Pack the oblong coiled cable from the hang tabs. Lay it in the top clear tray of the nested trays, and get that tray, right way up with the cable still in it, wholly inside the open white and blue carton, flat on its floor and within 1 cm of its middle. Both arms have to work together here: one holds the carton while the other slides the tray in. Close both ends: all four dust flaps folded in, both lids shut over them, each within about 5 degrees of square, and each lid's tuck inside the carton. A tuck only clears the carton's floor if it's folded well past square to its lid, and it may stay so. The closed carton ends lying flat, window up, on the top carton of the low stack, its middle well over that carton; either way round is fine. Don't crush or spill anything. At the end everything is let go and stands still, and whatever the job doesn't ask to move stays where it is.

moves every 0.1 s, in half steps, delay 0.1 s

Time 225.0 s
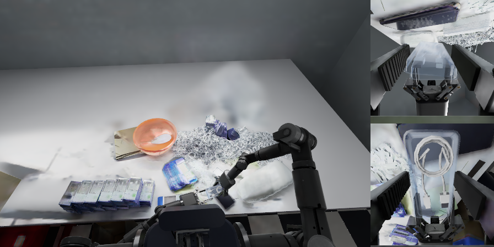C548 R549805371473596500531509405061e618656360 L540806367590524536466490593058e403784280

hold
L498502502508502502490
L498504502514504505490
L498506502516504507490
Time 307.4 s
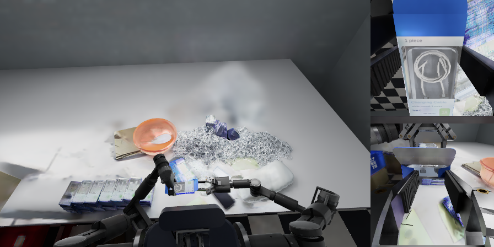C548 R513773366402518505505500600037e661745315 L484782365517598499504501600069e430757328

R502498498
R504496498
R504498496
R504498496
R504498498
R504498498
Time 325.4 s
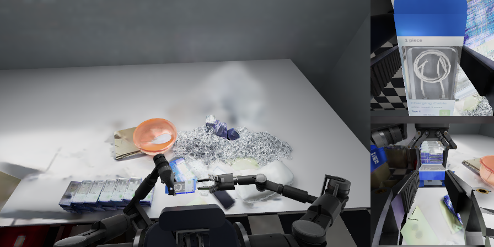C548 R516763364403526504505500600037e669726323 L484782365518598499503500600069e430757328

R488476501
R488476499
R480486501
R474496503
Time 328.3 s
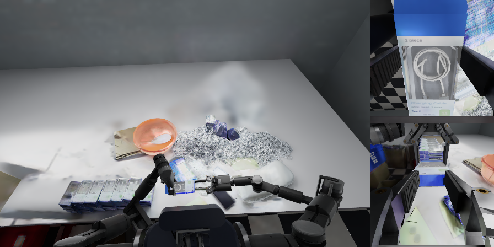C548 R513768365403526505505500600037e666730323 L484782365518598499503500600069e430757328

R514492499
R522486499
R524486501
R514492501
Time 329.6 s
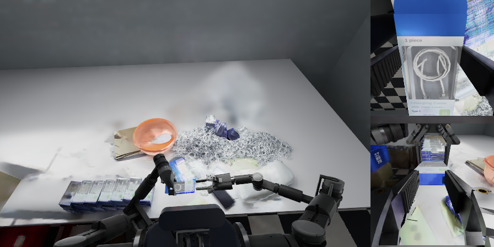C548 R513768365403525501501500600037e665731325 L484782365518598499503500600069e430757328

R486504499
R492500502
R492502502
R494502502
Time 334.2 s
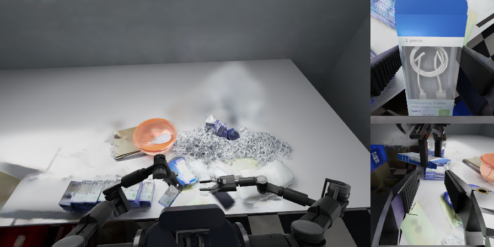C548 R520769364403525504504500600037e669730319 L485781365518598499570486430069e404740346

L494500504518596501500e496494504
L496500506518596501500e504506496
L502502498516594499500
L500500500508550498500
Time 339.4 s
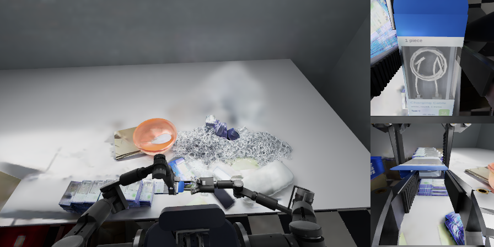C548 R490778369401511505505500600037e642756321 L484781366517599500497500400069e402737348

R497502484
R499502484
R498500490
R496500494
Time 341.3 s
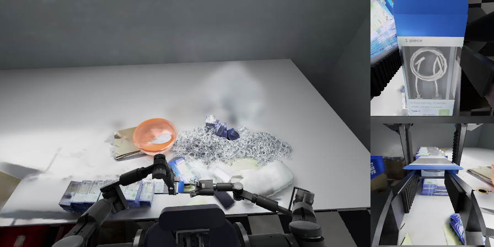C548 R489779365401511504504500600037e643756320 L484781366517599500497501400069e402737348

R506500500
R506500500
R506500500
R506500500
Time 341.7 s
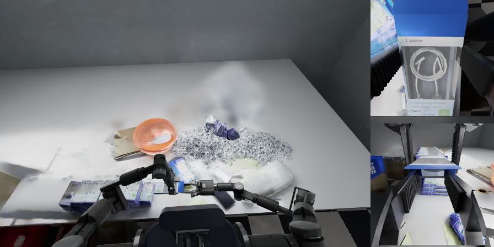C548 R491778365401511504504500600037e644756320 L484781366517599500497501400069e402737348

R504500500
R504500500
hold
hold
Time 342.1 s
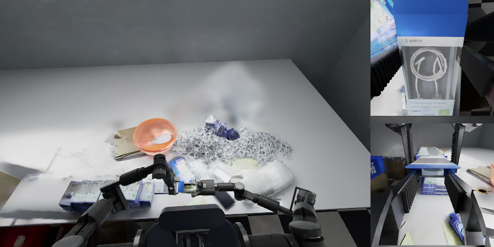C548 R491778365401511504504500600037e644756320 L484781366517599500497501400069e402737348

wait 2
R500492500
R500482502498500500500
R500480502
R498480502
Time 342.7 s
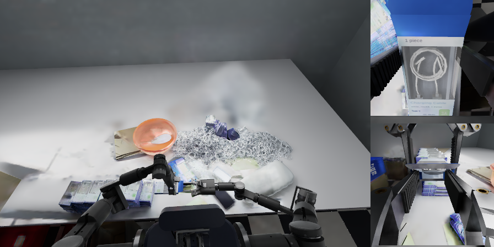C548 R491775366401511504505501600037e645755321 L484781366517599500497501400069e402737348

R510488500
R522492499
R528494499
R528492501
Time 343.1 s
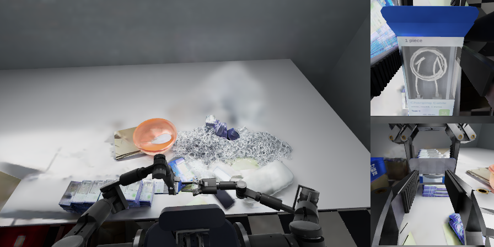C548 R495773365401511504504501600037e648753321 L484781366517599500497501400069e402737348

R516496501
R506488500
R502476500
R502474502
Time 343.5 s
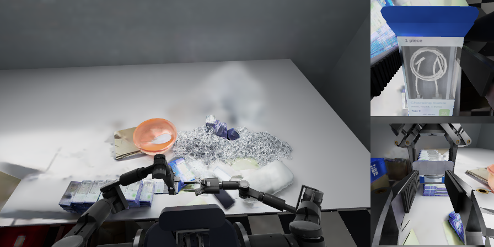C548 R497770365401511504505501600037e650751321 L484781366517599500497501400069e402737348

R496476502
R490474502
R488472499
R492482500
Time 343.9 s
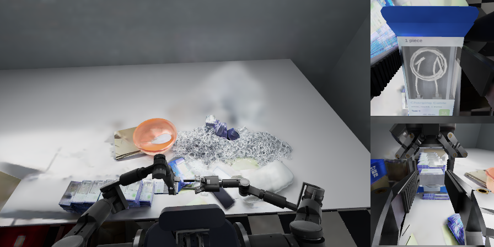C548 R495765366401511505505502600037e651748323 L484781366517599500497501400069e402737348

R486494501
R476500503
R478498501
R486502499
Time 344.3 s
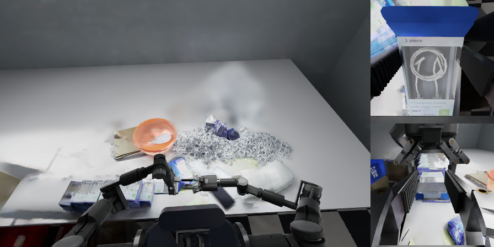C548 R492764366401511504504501600037e649748325 L484781366517599500497501400069e402737348

R492510500
R500514500
R506518500
R510518500
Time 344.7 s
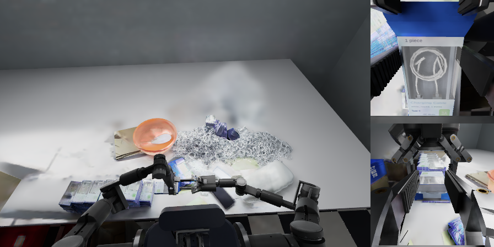C548 R491767365401511504504501600037e648750325 L484781366517599500497501400069e402737348

R512518501
R510514500
R508512498
R506510498
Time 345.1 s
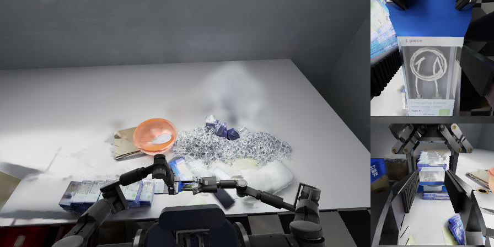C548 R493769365401511504504501600037e648751323 L484781366517599500497501400069e402737348

R506510500
R508504500
R512502499
R516502499
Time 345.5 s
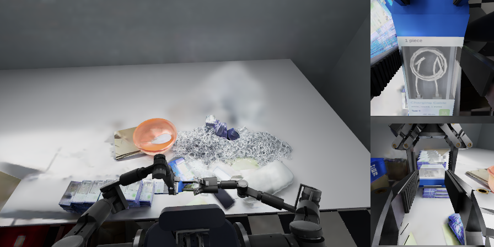C548 R495771365401511504504501600037e649751321 L484781366517599500497501400069e402737348

R516504501
R514504501
R508502500
R504506500
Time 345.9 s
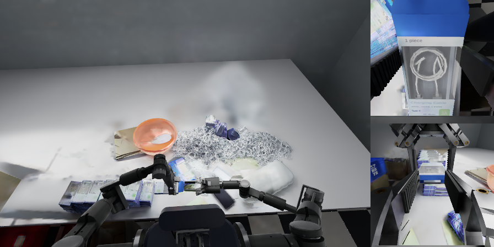C548 R498772365401511504504501600037e651751320 L484781366517599500497501400069e402737348

R502508500
R500510500
R500510500
R500506500
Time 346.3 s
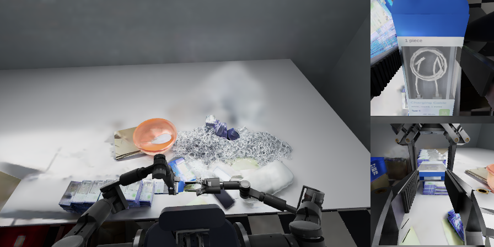C548 R498773365401511504504501600037e651751319 L484781366517599500497501400069e402737348

R498502500
R494502500
R494502500
R494500500
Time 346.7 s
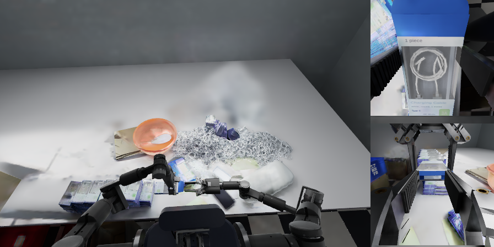C548 R497773365401511504504501600037e650752319 L484781366517599500497501400069e402737348

R494500500
R494500500
hold
R496500500
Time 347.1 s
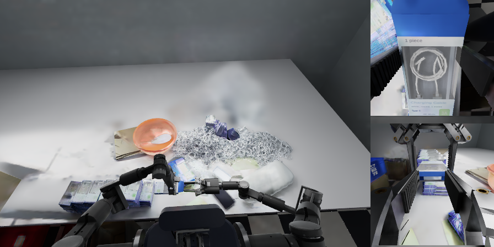C548 R496773365401511504504501600037e649752319 L484781366517599500497501400069e402737348

R496502502
R496502502
R494500500
R494500500
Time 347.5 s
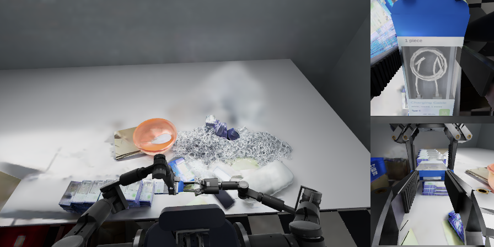C548 R496774365401511504505501600037e649753320 L484781366517599500497501400069e402737348

R496502500
R496502502
hold
hold
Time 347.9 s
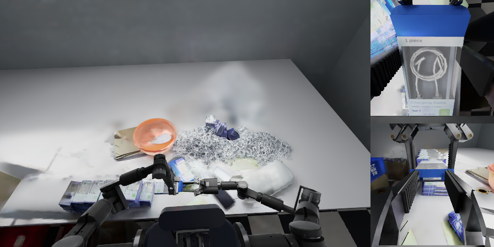C548 R495774366401511504505501600037e648753320 L484781366517599500497501400069e402737348

hold
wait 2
R494502500
R488504499
R488502499
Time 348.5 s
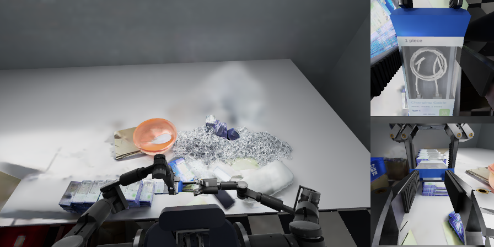C548 R494775366401511504505501600037e647753320 L484781366517599500497501400069e402737348

R490502500
R490502500
R490502502
R492502500
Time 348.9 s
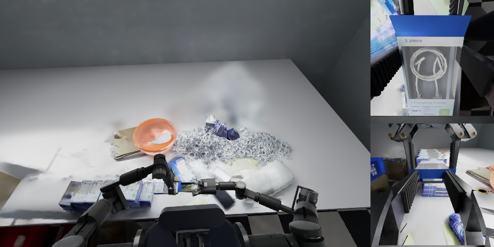C548 R492775366401511504504501600037e646754321 L483782366516599500497501400069e402737348

R496500500
R498502500
R500500500
R504498500
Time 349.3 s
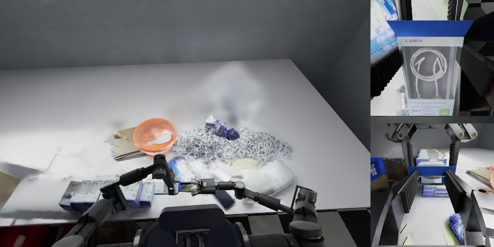C548 R491775366401511504504501600037e645754321 L483782365517599500497500400069e402737347

R506498500
R506498500
R504498500
R504498500
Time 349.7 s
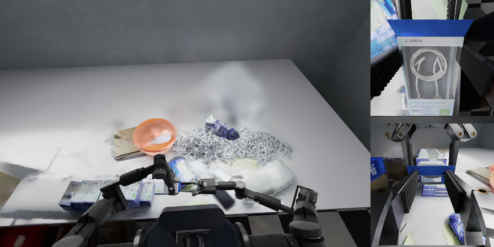C548 R492775366401511504504501600037e646754321 L484782365517599500497500400069e402737347

R506498500
R506498500
hold
R504500498
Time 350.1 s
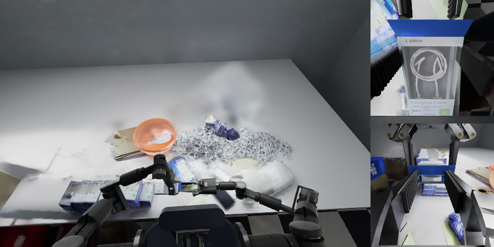C548 R493775366401511504504501600037e647754321 L484782365517599500497500400069e402737347

R504498498
R506500500
R506500500
R506498500
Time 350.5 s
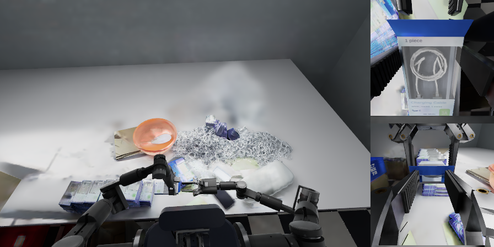C548 R494774366401511504504501600037e647753321 L484782365517599500497500400069e402737347

hold
hold
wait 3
R498490500
R496476500
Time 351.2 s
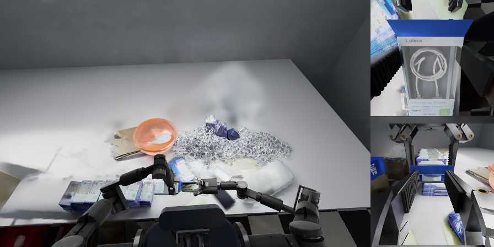C548 R494773365401511504504502600037e648752321 L484782365517599500497500400069e402737347

R496474500
R494476500
R492474502
R490474502
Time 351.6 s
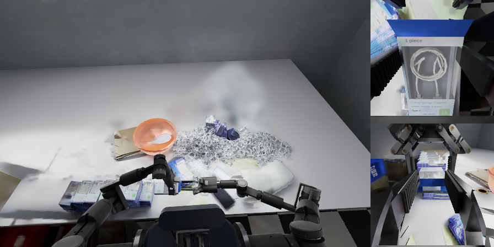C548 R493768366401511504505502600037e648750323 L484782365517599500497500400069e402737347

R482484501
R474492501
R480496501
R480500499
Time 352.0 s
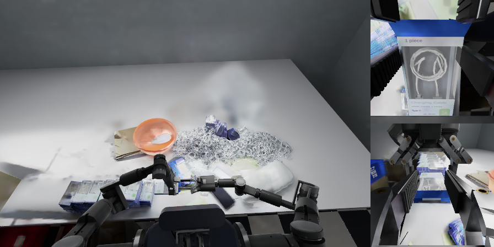C548 R489765366401511504504501600037e646750326 L484782365517599500497500400069e402737347

R476506501
R488510499
R504512498
R514518499
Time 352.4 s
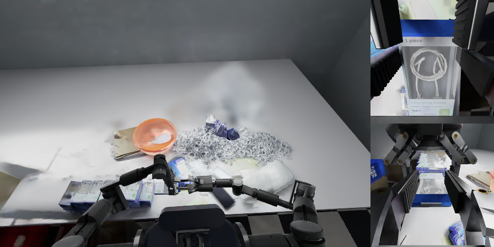C548 R487767366401511504504501600037e644751326 L484782365517599500497500400069e402737347

R518518499
R516520499
R514522501
R506522500
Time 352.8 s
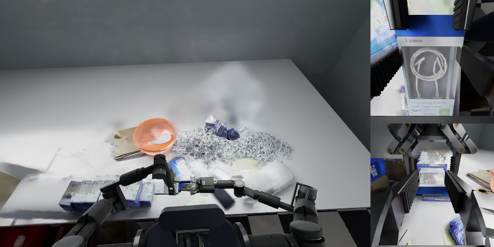C548 R490771365401511504504501600037e645752324 L484782365517599500497500400069e402737347

R498520500
R492516500
R488512497
R486506499
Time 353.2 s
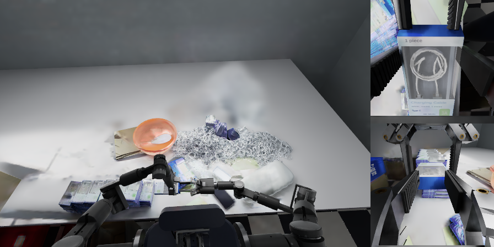C548 R489774366401511504504501600037e644754322 L484782365517599500497500400069e402737347

R486504499
R490502500
R494500500
hold
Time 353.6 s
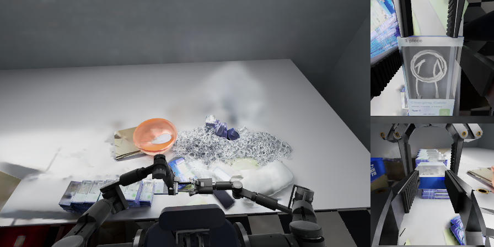C548 R488775366401511504505501600037e643755323 L483782366516599500497500400069e402737347

hold
R506498500
R512496499
R516496499
R516498499
R510500500
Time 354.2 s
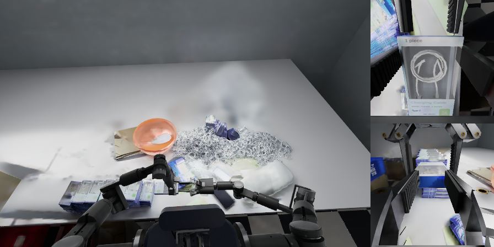C548 R490775366401511504504501600037e644754322 L484782365517599500497500400069e402737347

R508502500
R510504498
R510506498
R508504500
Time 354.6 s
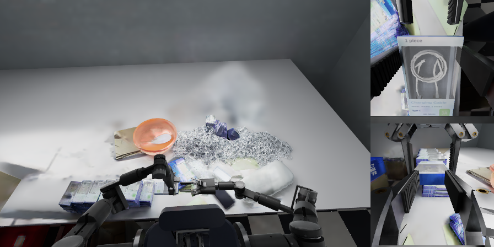C548 R492775366401511504504501600037e646754321 L484782365517599500497500400069e402737347

R508504500
R508504500
R508504500
R506502500
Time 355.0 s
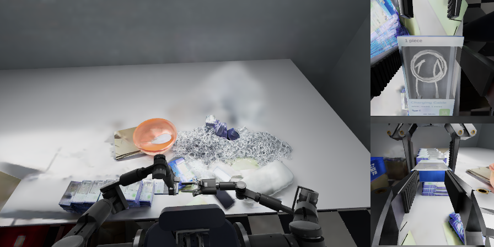C548 R493776366401511504504501600037e646754320 L484782365517599500497500400069e402737347

R506502500
R504502498
R504502498
R504502500
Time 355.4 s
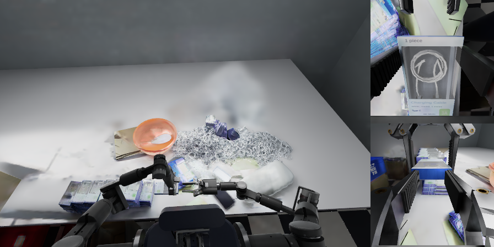C548 R494776365401511504504501600037e647754320 L484782365517599500497500400069e402737347

R506504500
R506504500
R504502500
R504502500
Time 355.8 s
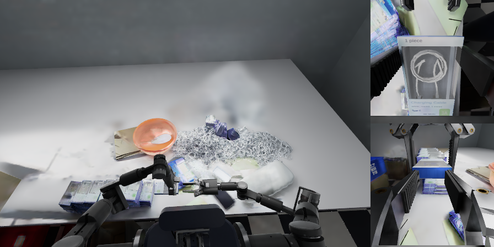C548 R495776365401511504504501600037e648754319 L484782365517599500497500400069e402737347

R504502500
R506504500
R504502498
hold
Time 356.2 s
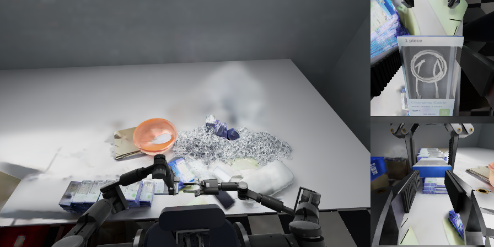C548 R496777365401511504504501600037e648754319 L484782365517599500497500400069e402737347

hold
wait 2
L498502504500496500500e498502498
L489506518498484500500e494506496
L478514533496466502500e490510494
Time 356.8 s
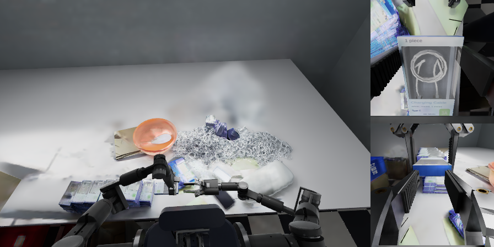C548 R496777365401511504504501600037e648754319 L483781367517598500502500400069e401738347

L468522545496452502500e486514489
L457530554494442504500e483518487
L445536557492434506500e483520485
L435540561494426506500e481522483
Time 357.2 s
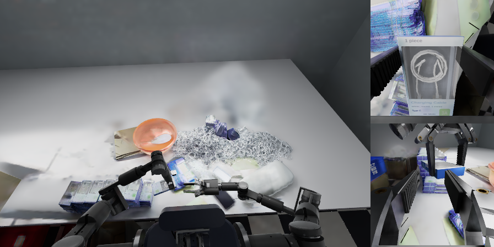C548 R496777365401511504504501600037e648754319 L475787378514599503544496410069e399741345

L425544559494424506500e477524481
L417548552494424506500e477524479
L416548546494426508500e479524479
L418548536494432508500e483520481
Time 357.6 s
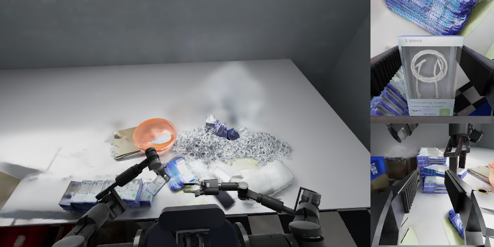C548 R496777365401511504504501600037e648754319 L459796390507600505586496450069e395745341

L427542527496440506500e483518483
L435534519496450506500e487514485
L449526514496464506500e490510490
L470516507498478504500e494506494
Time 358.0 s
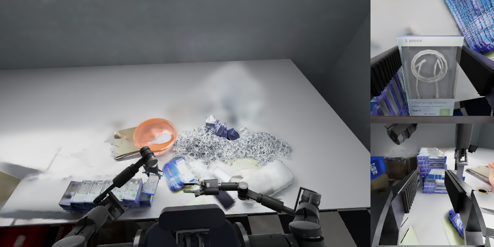C548 R496777365401511504504501600037e648754319 L446803395501600504599499486069e392748338

L488508501500492500500e496504496
hold
hold
hold
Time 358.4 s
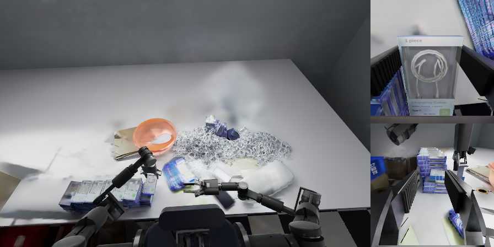C548 R496777365401511504504501600037e648754319 L444804395501600504599499489069e391749337

hold
L494502498
L490504494
L488506491
L490506494
L490506494
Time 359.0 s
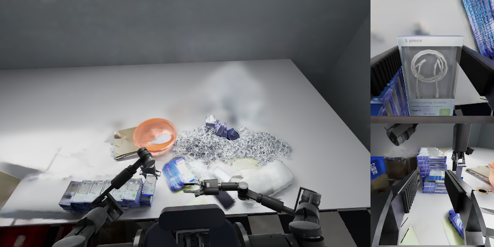C548 R496777365401511504504501600037e648754318 L442805394501600504599499489069e390750336

L490504494
L494504496
L496504498
L496504498
